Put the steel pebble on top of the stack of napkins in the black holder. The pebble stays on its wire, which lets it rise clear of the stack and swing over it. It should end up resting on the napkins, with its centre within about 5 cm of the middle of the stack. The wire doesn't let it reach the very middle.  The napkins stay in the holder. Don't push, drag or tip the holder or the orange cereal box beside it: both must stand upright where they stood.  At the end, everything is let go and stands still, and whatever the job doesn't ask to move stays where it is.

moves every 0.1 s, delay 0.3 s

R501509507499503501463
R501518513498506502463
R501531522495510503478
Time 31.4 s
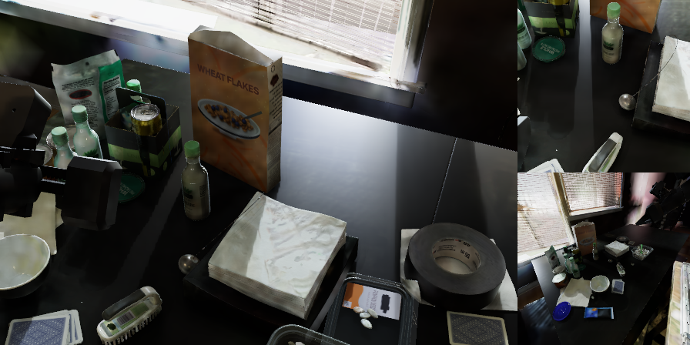C541 R447598356520564574597499475086

R503538528494513504500
R504545533494515505507
R505548534494516505500
R506549534494516505500
R507549534493516505500
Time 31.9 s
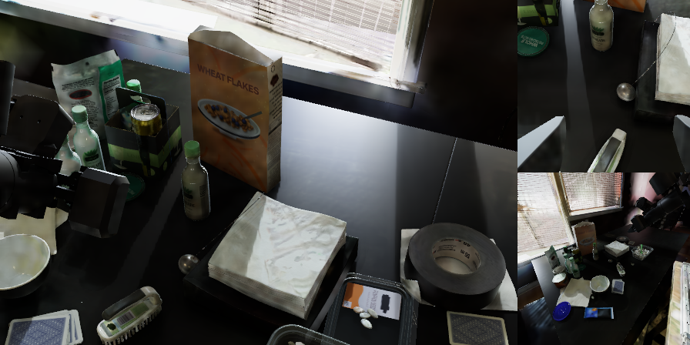C541 R448614367529571565591501458047

R509551533493517505500
R510550532494516505500
R512551529494516505500
R513551528493516505500
R514548524494515504500
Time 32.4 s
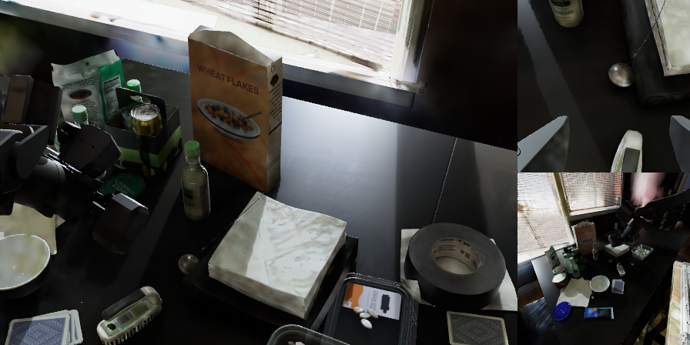C541 R451640383538581545575501434049

R514543521495514504500
R513535515496511503500
R511527510497508502500
R508516506499504501500
R505511504
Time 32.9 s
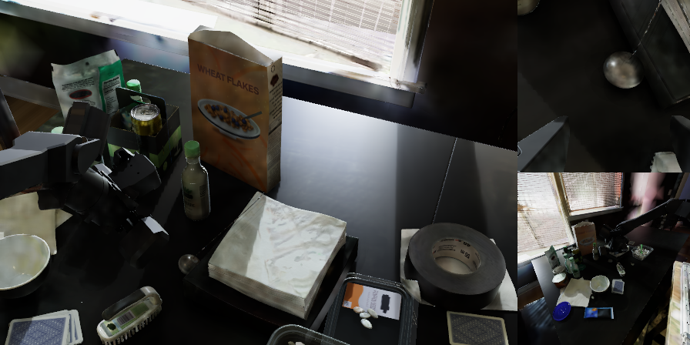C541 R457663394541587526557498418049

R502504503
hold
hold
hold
hold
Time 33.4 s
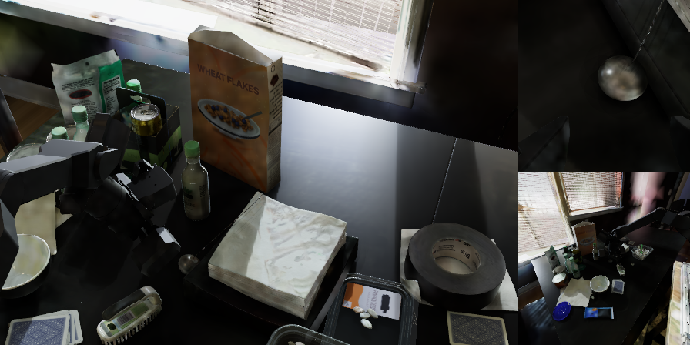C541 R460668396542588524554497416049

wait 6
R503508501
R506516502
R509525503
R511529504
R509525505
R508519505
R505511504
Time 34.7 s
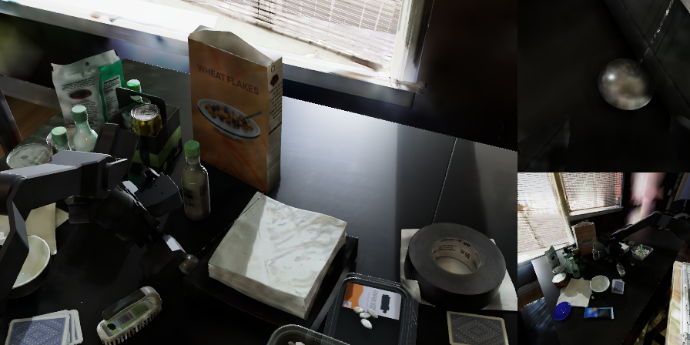C541 R463676397542588524554497416049

R504508503
R502505501
R501504501
R501503501
R500502502
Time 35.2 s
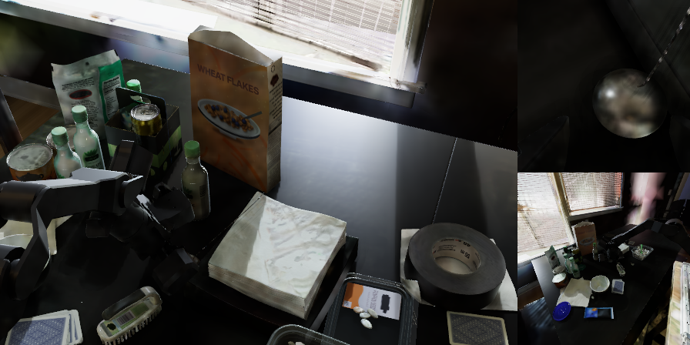C541 R466683398541588524554497416049

R500501504
R499501505
R498501505
R498502506
R497501505
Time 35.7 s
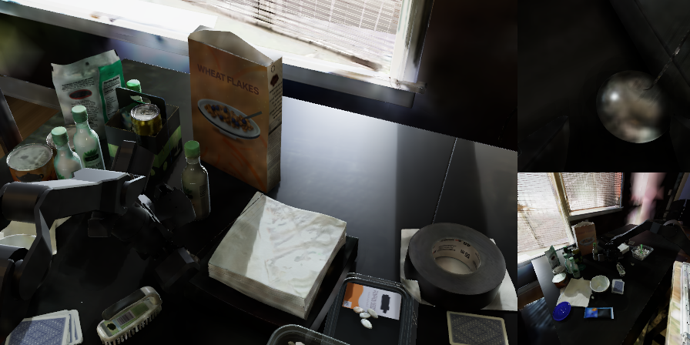C541 R466683400542588524554497416049

R496501504
R497501503
R498502502
R498501501
hold
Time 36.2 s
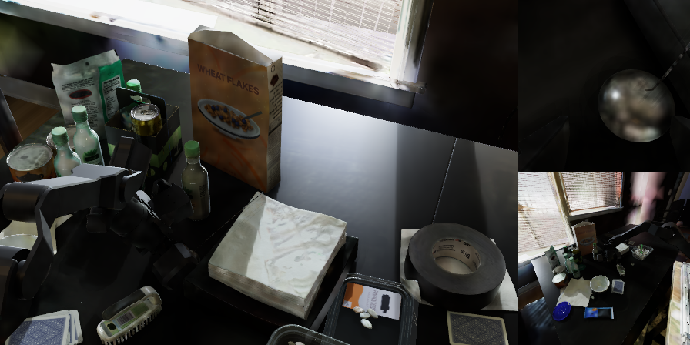C541 R465683402542588524554497416049

hold
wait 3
R501502499499501501500
R504502498
R505502498
R506501498
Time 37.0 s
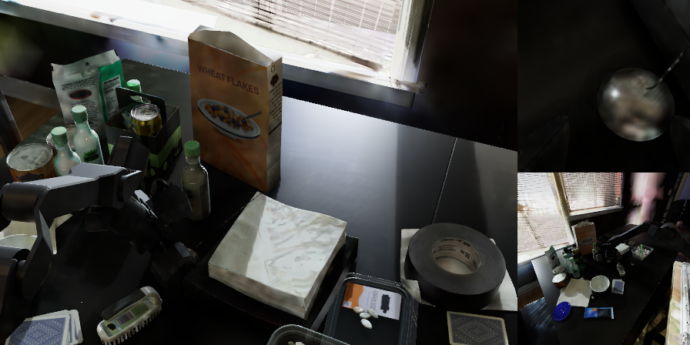C541 R464684402541588523554497416049

R504502499
R504502501
R503502502
R504502502
R503502502
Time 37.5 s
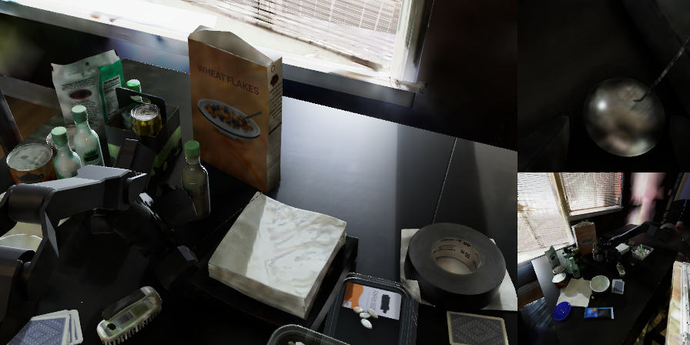C541 R466685402541588522553497415049

R504502502
R504502501
R503501502
R501500502500500500495
R501499501500499500495
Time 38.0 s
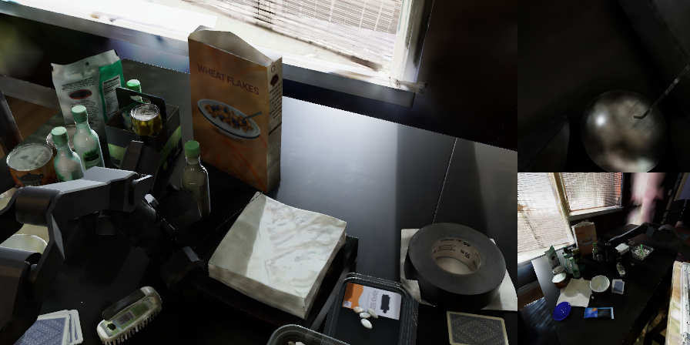C541 R467686402541588522553497415049

R500499500500500500494
R501500500500500500494
R501498500501500500494
R501499500501500500494
R500499500500500500495
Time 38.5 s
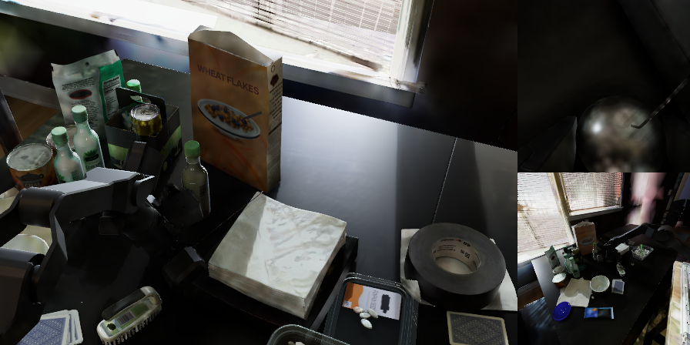C541 R468687403541589522554497416038

R500499500500500500495
R501499501500500500507
hold
hold
hold
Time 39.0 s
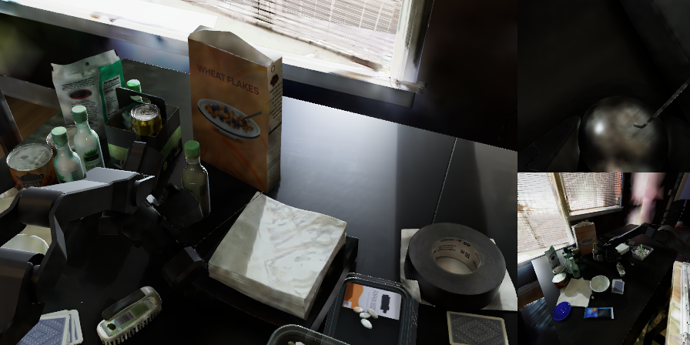C541 R468687403540589522554497416038

hold
R498495498
R497489496499500499500
R495480494499499499500
R494474493498498498500
R497466491497495498500
